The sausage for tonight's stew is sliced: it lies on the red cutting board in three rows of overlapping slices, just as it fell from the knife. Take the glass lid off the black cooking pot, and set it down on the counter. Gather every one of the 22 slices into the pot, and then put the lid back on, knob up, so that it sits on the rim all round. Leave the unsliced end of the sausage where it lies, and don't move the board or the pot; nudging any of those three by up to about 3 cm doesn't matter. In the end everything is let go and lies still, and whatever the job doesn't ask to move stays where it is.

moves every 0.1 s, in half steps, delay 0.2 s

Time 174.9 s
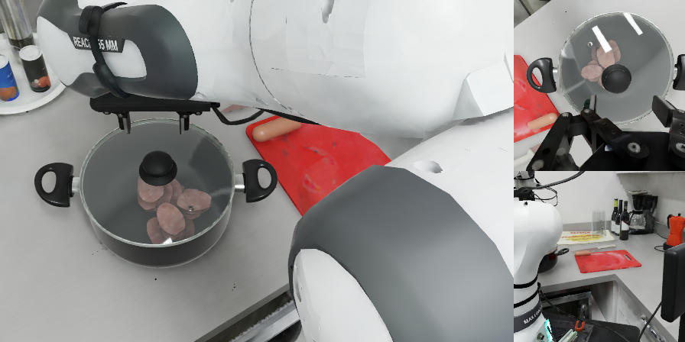C555 R480656374501600500400501494072e535547277

hold
hold
hold
hold
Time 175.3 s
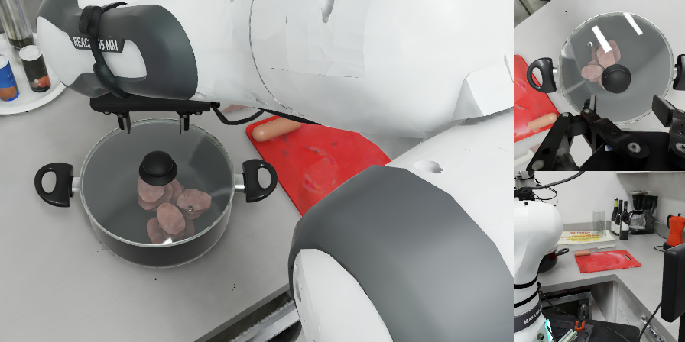C555 R480656374501600500400501494072e535547277

hold
hold
hold
hold
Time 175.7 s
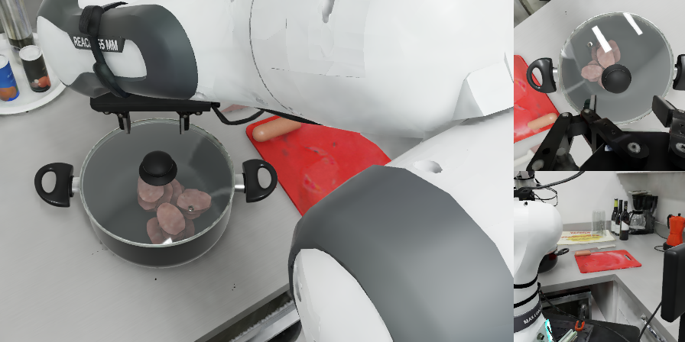C555 R480656374500600500400500494072e535547277

done
